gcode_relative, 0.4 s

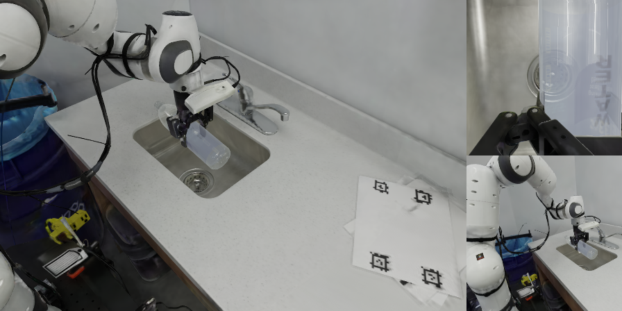R 559 103 45, -6 -10 -99, -100 6 5, 66. Camera 97 -469 690, 53 48 -70, 68 -74 0

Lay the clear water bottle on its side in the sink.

G91 G1 X3.7 Y-9.8 Z-46.8 A-3.2 B0.2 C-0.3 S24.8
